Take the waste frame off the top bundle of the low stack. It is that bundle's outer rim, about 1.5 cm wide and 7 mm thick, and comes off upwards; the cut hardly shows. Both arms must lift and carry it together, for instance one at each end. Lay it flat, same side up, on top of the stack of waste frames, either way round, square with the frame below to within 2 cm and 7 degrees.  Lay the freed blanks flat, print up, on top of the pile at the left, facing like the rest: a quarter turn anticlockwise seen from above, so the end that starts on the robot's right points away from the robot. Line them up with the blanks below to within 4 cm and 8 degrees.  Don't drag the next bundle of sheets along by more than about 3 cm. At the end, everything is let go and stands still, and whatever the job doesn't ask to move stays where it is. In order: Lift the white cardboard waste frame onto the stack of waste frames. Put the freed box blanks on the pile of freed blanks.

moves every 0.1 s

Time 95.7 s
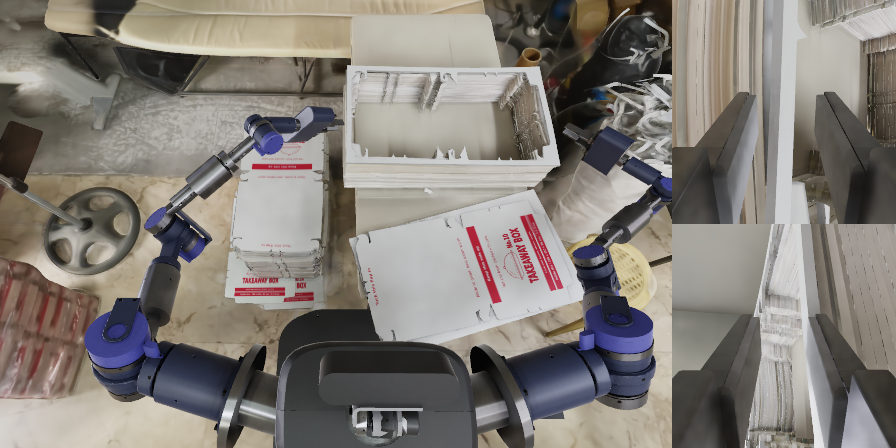C568 R674758435436517575522598496019e656743322 L495758441570558541564423501024e381729345

hold
hold
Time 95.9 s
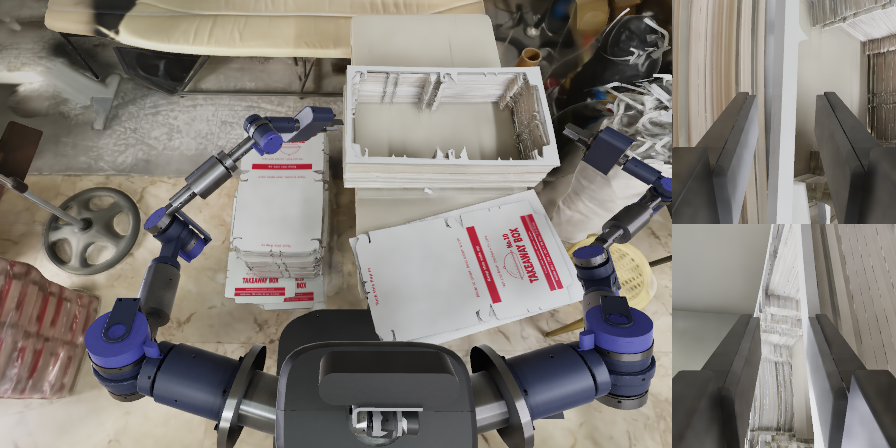C568 R674758435436517575522598496019e656743322 L495758441570558541564423501024e381729345

hold
R501501493500499500518 L499501491499500496510
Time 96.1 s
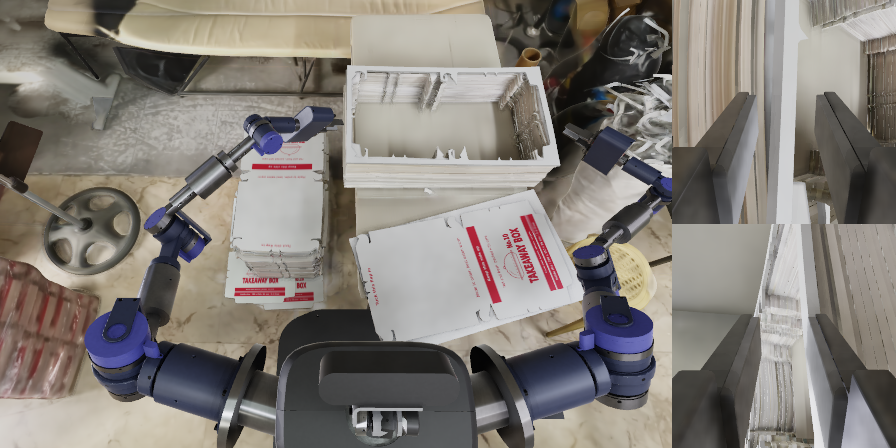C568 R674758435436517575522597496025e657743322 L495758440571557541563422501027e380730345

R501502487500498500518 L499503483499500493510
R502505477500497501505 L497506470500500489500
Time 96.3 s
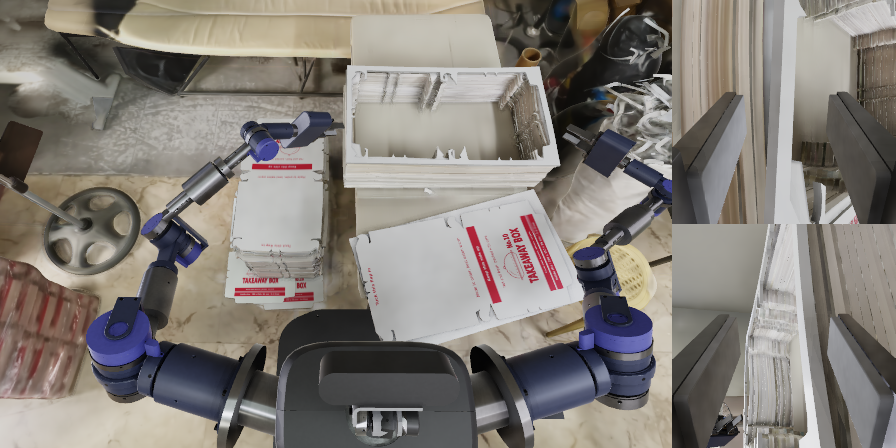C568 R674758432435517574522597496037e657744320 L495758436575553541557418501034e376734341

R502506470501496502500 L497507460500499486500
R503507462501496502500 L495512449500499483500
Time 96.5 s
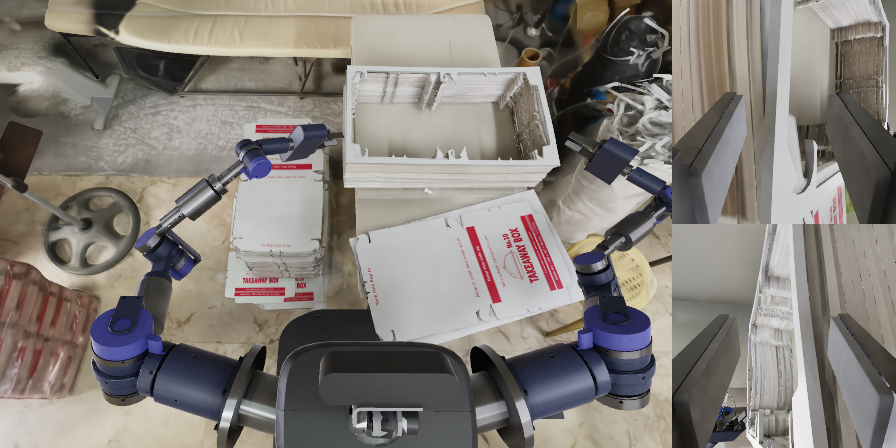C568 R675759425432516572521598498037e658746317 L495759426580543541547412501034e370742333

R504508456501495501500 L495511442500500480500
R504510452500494501500 L495515438499500482500e478546435
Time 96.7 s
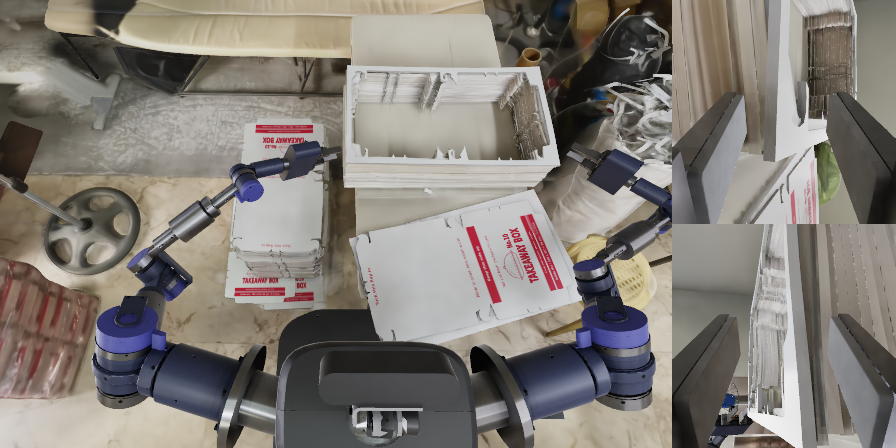C568 R675761418430515570520598499037e658748314 L494760417585534541537407501034e364748325

R504511451500494502500 L496516436499500483500e484542433
R504512451500493502500 L500518434498501487500
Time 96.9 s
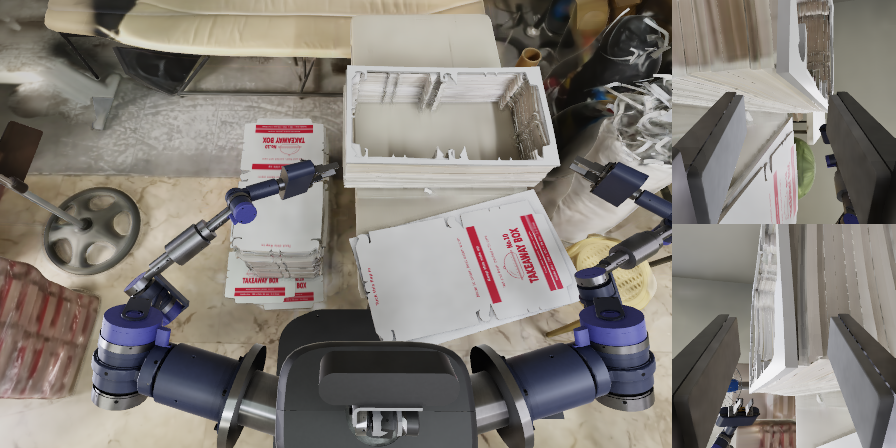C568 R676763405426514566518598500037e660751309 L492764401589522541524403501034e360758308

R504514451500492501500 L501521435497502492500
R505515452500491500500 L503520437499503496500
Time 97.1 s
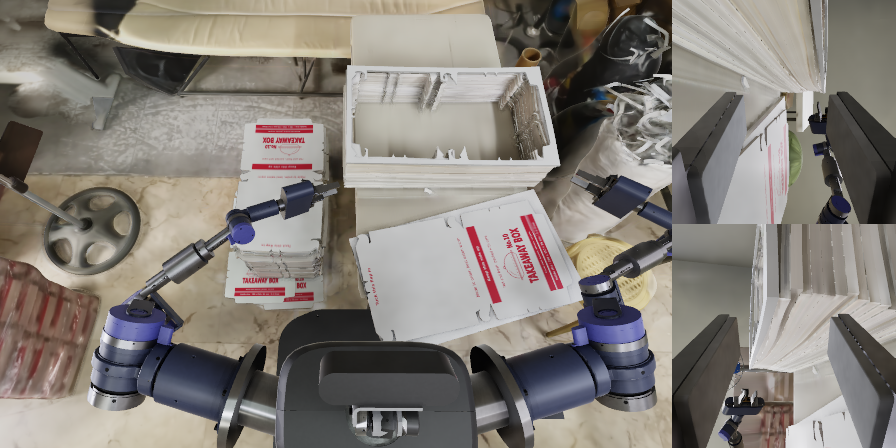C568 R676766394422513561517598501037e663753304 L493768387591517539518402502034e356762298

R505517452499490500500 L504521437498504498500e493514452
R505517452498490500500 L505523436498504499500e495513451
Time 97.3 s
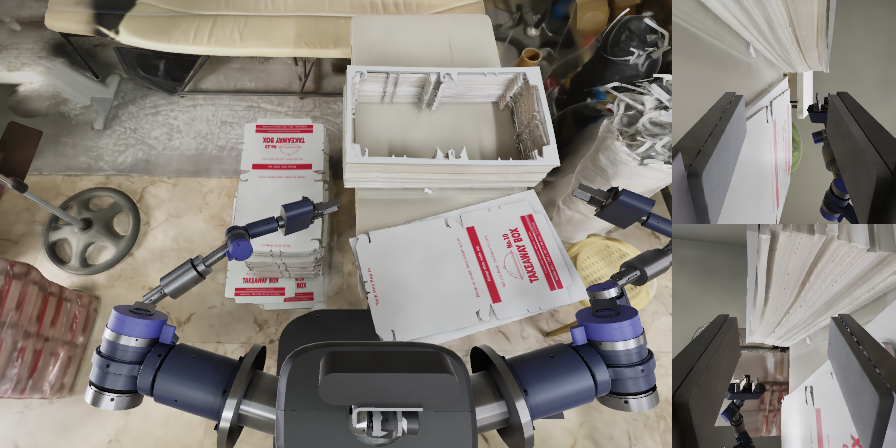C568 R677769387418513556517598502037e666752301 L493771377591518536518402501034e355764291

R505518452498490500500 L506522436498504499500
R505518453499490500500 L506521436498504499500
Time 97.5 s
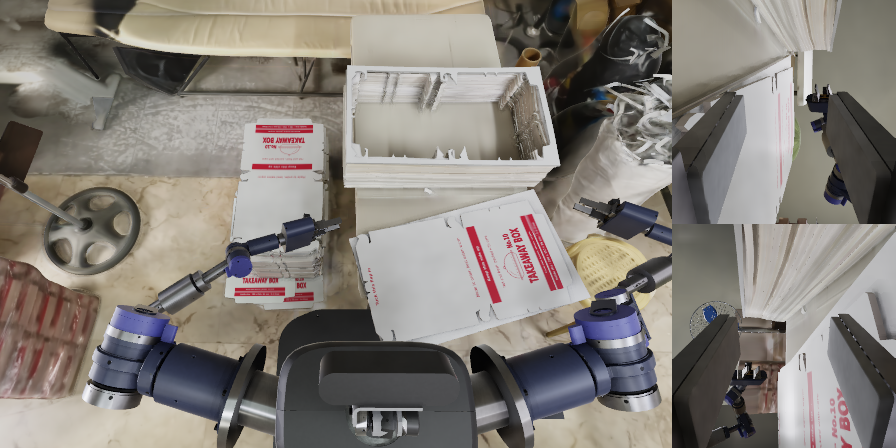C568 R678774374413514548517599503037e671751295 L495777361593517533517401502034e353766280

R505518453498489500500 L506521436498504500500
R504518455498490500500 L506521438498504500500e495502458
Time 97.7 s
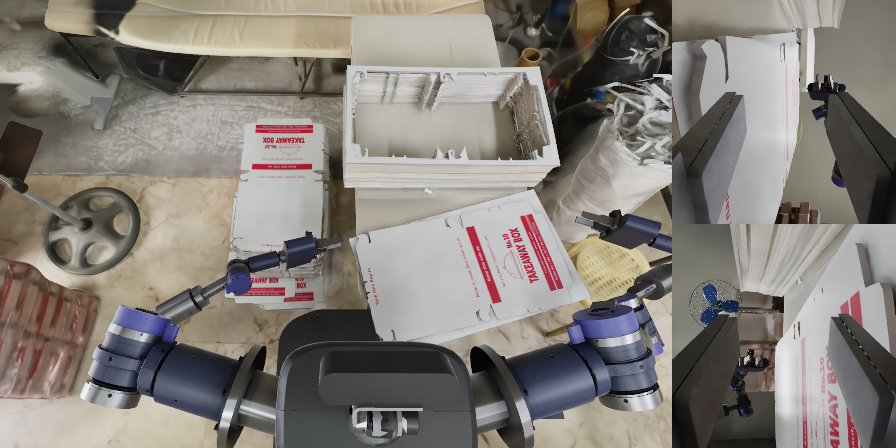C568 R679777364410514541516599504037e676750291 L496781347594517530518402502034e351766271

R504517458498491500500 L506521440498504500500e495500461
R501517464498492500500 L508520445498504499500
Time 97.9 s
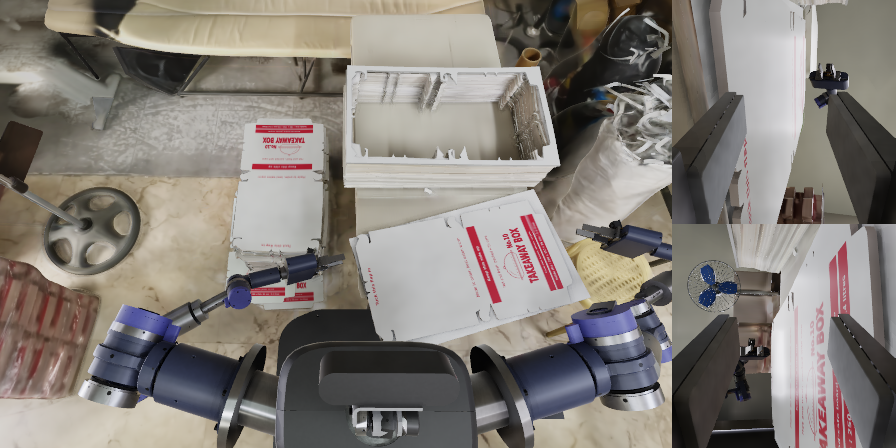C568 R679780358408514537516599504037e679748288 L497785338594518528518402502034e350766265

R499516469499493499500 L510518450498504499500
R497516476499495499500 L514515463498503500500e506503484
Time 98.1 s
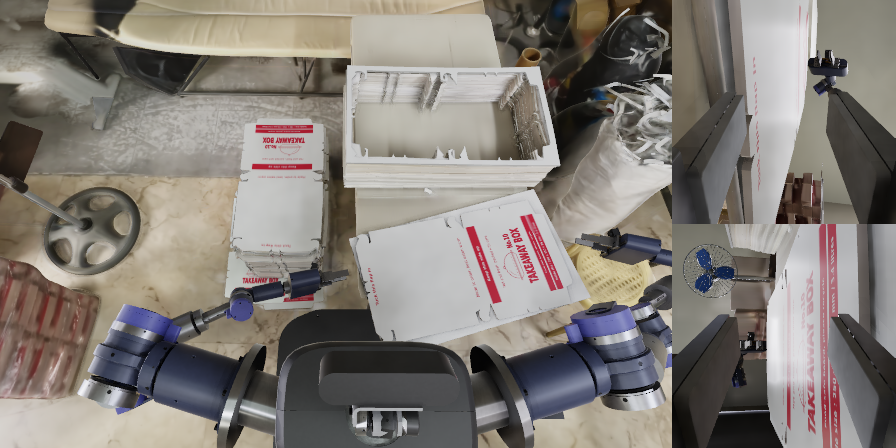C568 R679783351406515532517599504037e681747286 L500788327596517524517401503034e349765262

R495515481499496500500 L517513473499503500500e512506488
R495512486 L518509483499503500500
